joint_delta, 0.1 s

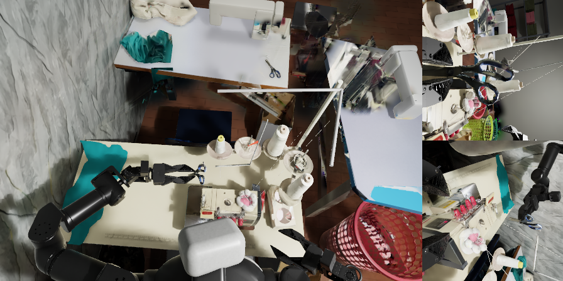R joints 108 -18 -65 -151 -47 -22 55, 147 -247 313, 52 74 -44, 82 -57 0, 59. L joints -87 72 -110 -110 66 -20 -41, 406 71 309, 6 -98 -18, -99 -5 -9, 18. Camera 64 -10 1327, 44 0 -90, -1 -100 -1

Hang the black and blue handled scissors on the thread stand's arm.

R521490502504501480485501 L641423553605532350472482
